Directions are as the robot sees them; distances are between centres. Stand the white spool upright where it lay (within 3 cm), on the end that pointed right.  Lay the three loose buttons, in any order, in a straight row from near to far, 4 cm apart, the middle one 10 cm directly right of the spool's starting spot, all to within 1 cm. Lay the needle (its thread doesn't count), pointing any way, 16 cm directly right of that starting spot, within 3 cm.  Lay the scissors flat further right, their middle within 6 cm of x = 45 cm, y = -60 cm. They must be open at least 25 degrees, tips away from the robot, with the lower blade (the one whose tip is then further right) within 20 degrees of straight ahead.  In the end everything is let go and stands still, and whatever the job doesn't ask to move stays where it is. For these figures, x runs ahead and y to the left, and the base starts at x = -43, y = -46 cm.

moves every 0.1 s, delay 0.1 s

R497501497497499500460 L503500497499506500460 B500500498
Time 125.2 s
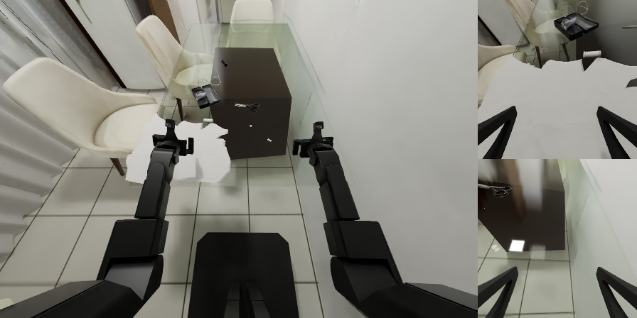C560 R575629350507552585599487499100e581607231 L437627351490551585599517502099e431606232

R494501494494498499460 L506500495499511499460
R489500490490495498460 L504497490499518500460
R484497487487493498477 L505497485498524500480
R483494486486492497494 L504498483497527501500
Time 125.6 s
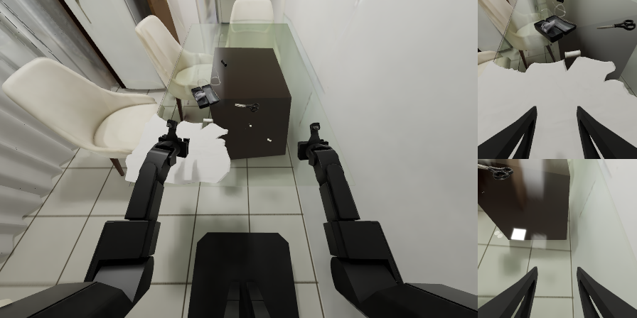C560 R572633346505564577599487505046e581607232 L443626349510552585597513480046e426604231

R483492487486491497500 L505498484497527501500
R481491489486491497500 L505500486497526501500
R483491489485492496500 L505501487497526500500
R481493488485491497500 L505499490497526500500
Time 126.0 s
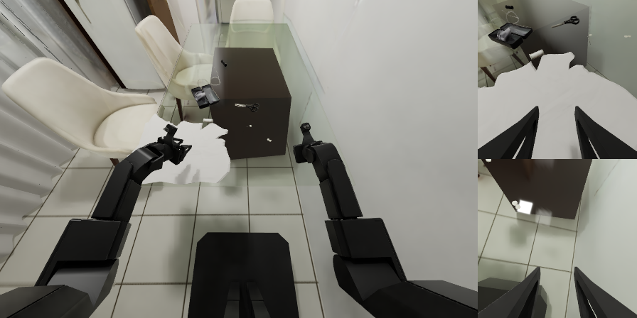C560 R565634338500582557597486519042e583606235 L449625341545554571580510441044e409595232

R481494488485491497500 L503500490496526500500
R483495487485492497500 L503501490496526500500
R482496488485492498500 L502502490496525500500
R480497487484491498500 L502502490496525500500
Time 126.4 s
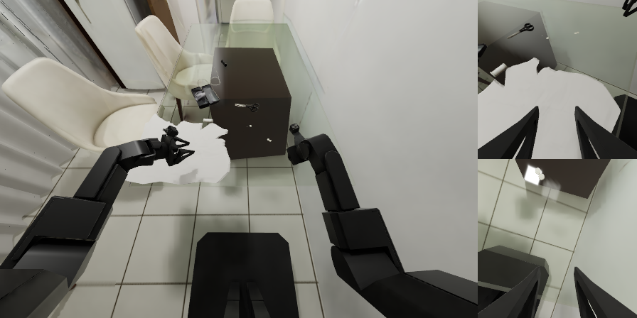C560 R558634331499594533594490533042e585603242 L455623334571555544549506413044e400586243

R479499487483491498500 L503502491496525500500
R485502488484491496500 L503500492496524500500
R506506486484490487500e567430570 L503499492496524500500
R505507489489492490500 L502499495497518500500e493469536
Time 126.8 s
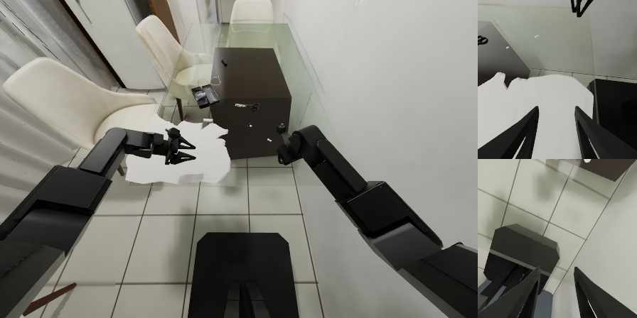C560 R549632325494599510590501543042e600592258 L459624328583555511511502401044e398578258

R495506492493494495500 L501498498498511500500e492470528
R495506493495498499500e502489513 L492503496498506503500
R500502499499498498500e502492509 L491504499
R506498504 L493501501
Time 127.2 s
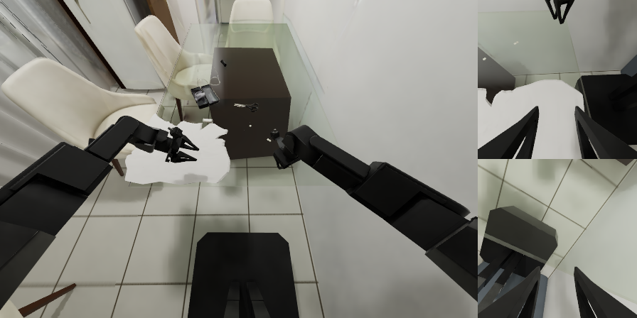C560 R546634321499600499587501550042e606581269 L462623326584554496495500400044e397570267

R505500502 L494500502
R503500502 L494500502
R503500502 L494500502
R503500501 L494500502
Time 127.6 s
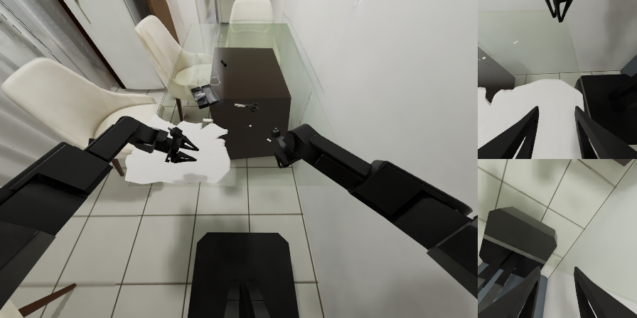C560 R547634322499600500587501549042e606580270 L461623326584554496495500400044e397570268

R503500501 L496500501
hold
hold
B504502500
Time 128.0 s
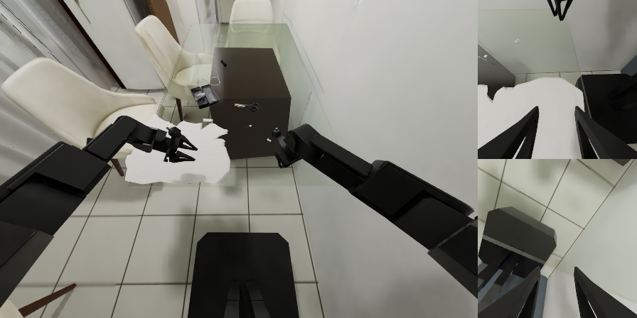C560 R548634322500600500587500549042e606580270 L460623327584554496496500400044e396569268

B509504500
B514506500
B517508500
B519509500
B519509500
B519509500
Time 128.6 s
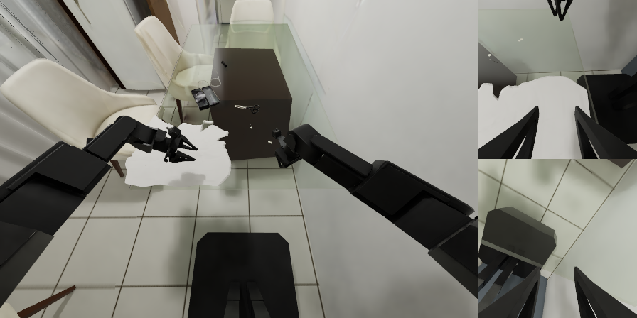C560 R547633323500600500587500549042e605579271 L459622328584554496496500400044e395569269

B519509500
B519509500
B519509500
B519509500
